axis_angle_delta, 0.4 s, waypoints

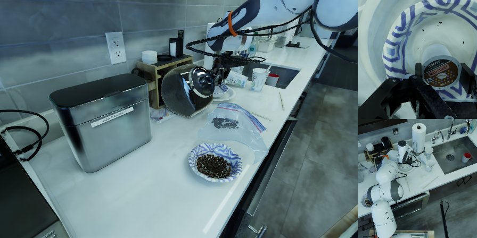R 783 -8 51, 17 0 -98, -1 100 0, 50. Camera 81 566 402, 75 -38 -54, -44 -90 1

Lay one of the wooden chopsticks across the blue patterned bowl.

position: -0.2 0.0 0.0; rotation: -0.33 0.68 -0.66 0.1; gripper: 6.4
